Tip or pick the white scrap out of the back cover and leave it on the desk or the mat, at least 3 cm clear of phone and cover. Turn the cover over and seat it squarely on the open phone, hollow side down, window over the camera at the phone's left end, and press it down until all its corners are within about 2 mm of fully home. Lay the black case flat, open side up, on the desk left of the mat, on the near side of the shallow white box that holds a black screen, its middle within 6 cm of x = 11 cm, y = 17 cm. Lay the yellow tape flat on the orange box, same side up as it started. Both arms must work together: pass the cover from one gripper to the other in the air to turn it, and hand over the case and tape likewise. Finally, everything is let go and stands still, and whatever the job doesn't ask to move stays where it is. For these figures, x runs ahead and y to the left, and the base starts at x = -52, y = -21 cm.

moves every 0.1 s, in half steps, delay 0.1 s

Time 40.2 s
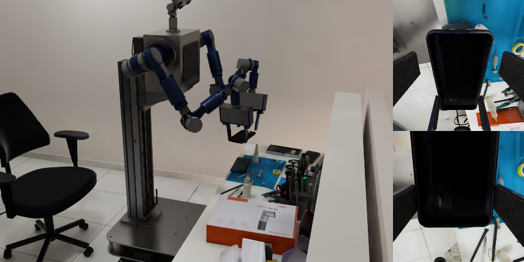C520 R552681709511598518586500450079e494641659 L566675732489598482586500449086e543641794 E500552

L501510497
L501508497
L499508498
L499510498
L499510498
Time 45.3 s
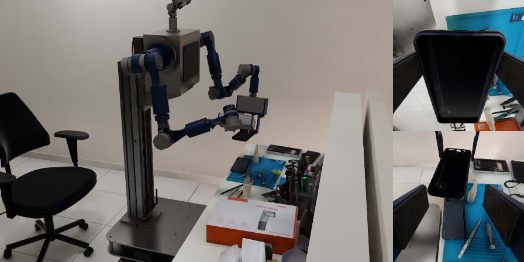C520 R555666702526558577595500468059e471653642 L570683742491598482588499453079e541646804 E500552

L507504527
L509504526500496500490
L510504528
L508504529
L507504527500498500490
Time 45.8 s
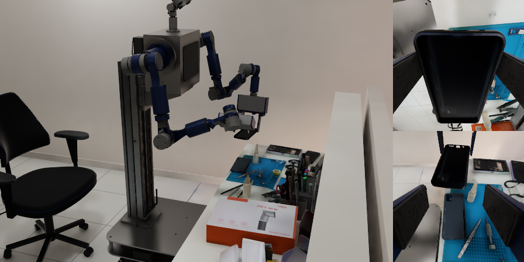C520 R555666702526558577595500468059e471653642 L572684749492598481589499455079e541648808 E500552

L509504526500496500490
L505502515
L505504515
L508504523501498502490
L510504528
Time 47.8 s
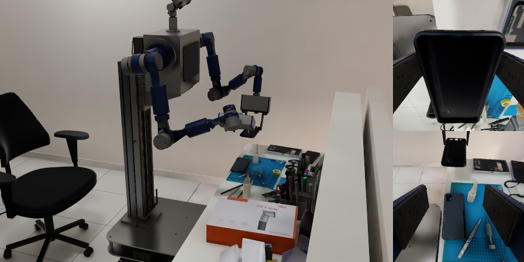C520 R555666702526558577595500468059e471653642 L580691774492598481593500464079e539652826 E500552

L505524515
L505524515
L505524515500498500490
L505524515
L505524513
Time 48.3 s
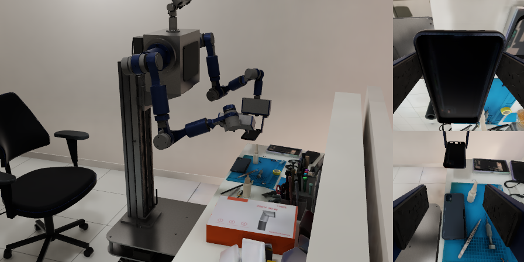C520 R555666702526558577595500468059e471653642 L581696778492598481594500465079e537653830 E500552

L505526513
L505524513
L504524511
L503526509
L503528508
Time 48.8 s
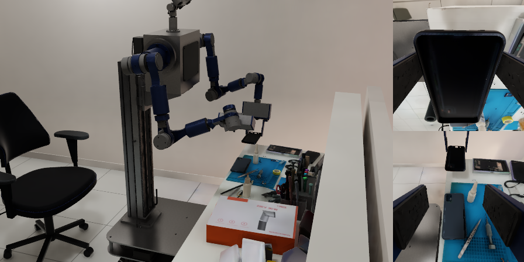C520 R555666702526558577595500468059e471653642 L583702781492598481594500465079e535654833 E500552

L504528507
L503528508
L503528508
L503528508
L504526507
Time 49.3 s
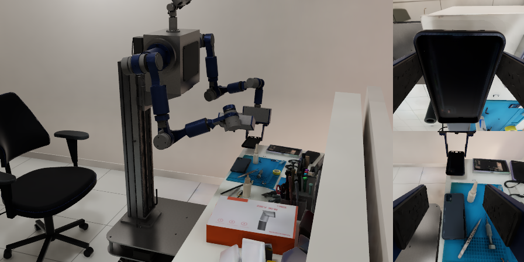C520 R555666702526558577595500468059e471653642 L583710783492598480594501465079e533654836 E500552

L504516505
L501516502
L500524500
L498524501
L500516500
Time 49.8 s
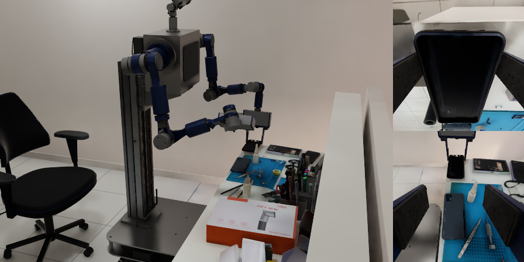C520 R555666702526558577595500468059e471653642 L584716783492598480594501465079e532655837 E500552

L500512500
L500508500
L500504500
L500502500500498500514
L500500500500498500508
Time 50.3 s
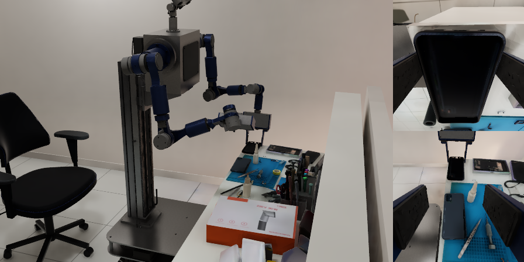C520 R555666702526558577595500468059e471653642 L584718784492598480594501465081e532655837 E500552

L500478500
L500458500
L501436491501506497472
L502420482503512497472
L506430468505522496488
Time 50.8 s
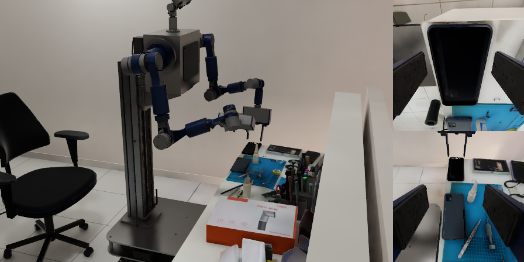C520 R555666702526558577595500468059e471653642 L584708783492598482593500463066e534654835 E500552

L509444459506530494500
L510450454506530494500
L508452455506530494500
L507450453506532494500
L507450453508530493500
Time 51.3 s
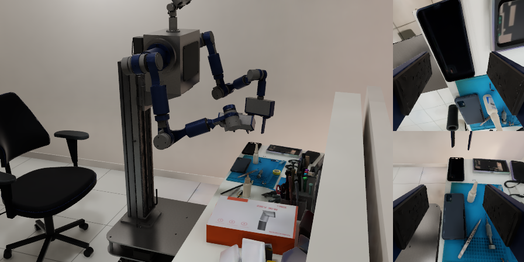C520 R555666702526558577595500468059e471653642 L585694773494599490579499439059e546648827 E500552

L505470473505516496500
L504492492
hold
hold
hold
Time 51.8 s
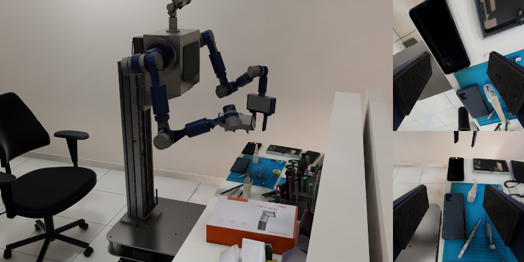C520 R555666702526558577595500468059e471653642 L586688767495600493572499431059e551645821 E500552

B503497500
B506493500
B510490500
B512487500
B513486500
B513485500
B512485500
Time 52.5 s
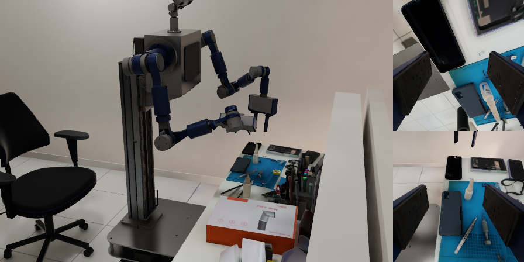C520 R557666698526558577595500468059e473653638 L588688763495600493572499431059e553645818 E500552

B512485500
B512486500
B513486500
B513486500
B513486500
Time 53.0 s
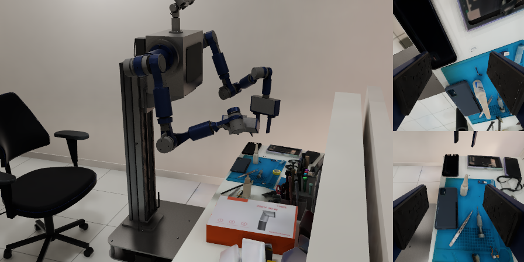C520 R559666693526558577595500468059e475653633 L590688758495600493572499431059e555645812 E500552

B513485501
B512485500
B512485500
B512486500
B512486500
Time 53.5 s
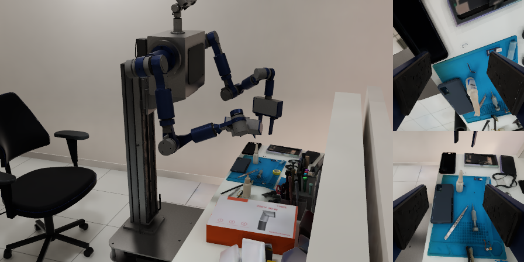C520 R561666687526558577595500468059e477653627 L592688752495600493573499431059e557645806 E500552

B513486500
B513486500
B513486500
B513486500
B512486500
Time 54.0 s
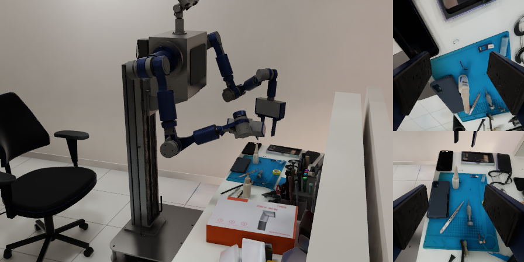C520 R564666681526558577595500468059e480653621 L595688747495600493573499431059e560645801 E500552

B512485500
B512485500
B512485500
B513486500
B513486500
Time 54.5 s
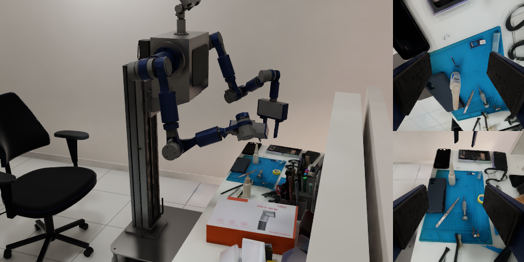C520 R566666676526558577595500468059e482653616 L597688741495600493573499431059e562645795 E500552

B513486500
B512486500
B512485500
B509489500
B506493500
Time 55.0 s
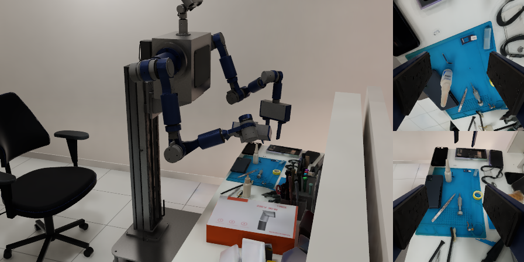C520 R568666670526558577595500468059e484653611 L599688735495600493573499431059e564645790 E500552

hold
hold
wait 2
L500506487499506498500e499500496
L498522458501522496500e499498479
L495542424502540493500e499494460
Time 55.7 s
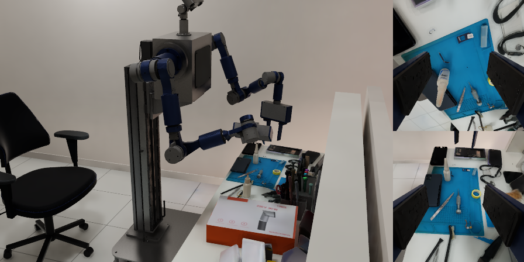C520 R569666669526558577595500468059e485653609 L599690732495600493569499428059e565644787 E500552

L493556399501554489500e498492444
L493560388502564482500e495488436
L493556388504568480500e494484434
L493548401505564479500e494482439
L496534421504552482500e494484451
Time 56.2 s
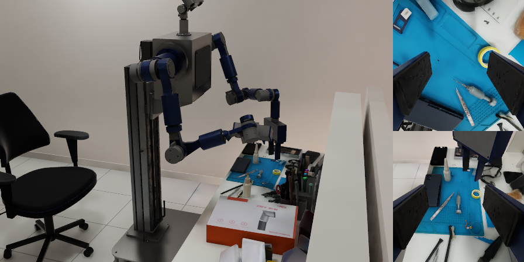C520 R569666669526558577595500468059e485653609 L598705706506600496521495402059e563642773 E500552

L498518452502532489500e496490470
L500506481501512496500e500494487
L501500496
hold
hold
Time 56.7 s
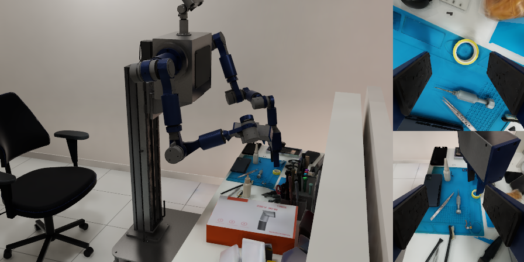C520 R569666669526558577595500468059e485653609 L597708697512599495501495400059e563639767 E500552

hold
L502510495503500508487
L507520489505500515487
L509520484505500515494
L509520484505498515500e508458449
L506512487504498511500
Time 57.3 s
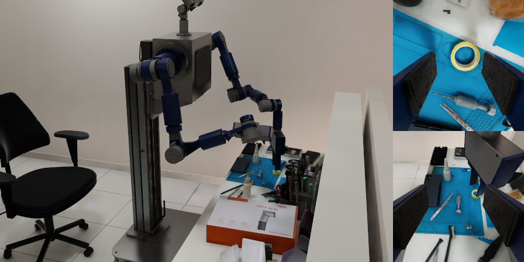C520 R569666669526558577595500468059e485653609 L599713696503600500502500400048e565635761 E500552

L502514493
L499522498
L500526500
L500518500
L499510498
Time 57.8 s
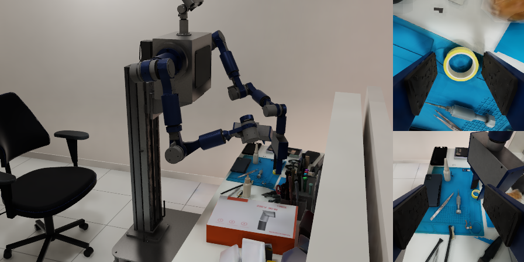C520 R569666669526558577595500468059e485653609 L599717695499600501502501400047e565631756 E500552

L499508498
L500504500500502500482
L500502500500502500482
L500500500500500500492
L500500500500500500493
